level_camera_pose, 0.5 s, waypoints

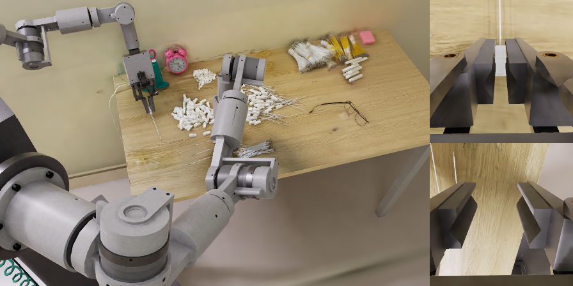R 34 1061 760, 1 100 0, 42 0 -91, 33. L -234 1149 1001, 18 88 -44, -93 0 -37, 8. Camera 1188, 0 81 59, 100 0 0
R509765440501600500542500409033 L441787500518588456407500463008

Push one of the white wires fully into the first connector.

R508766439500600499543499410034 L441789500518588456407501463004
